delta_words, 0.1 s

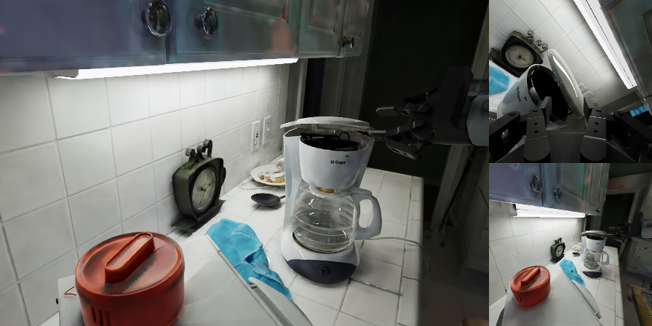R 269 131 600, -55 23 80, 37 -80 48, 40. Camera 498, 1 35 94, 100 -3 0

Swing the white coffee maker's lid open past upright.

R right 2 away 7 tipaway 6 ccw 5 tipright 6 close 1
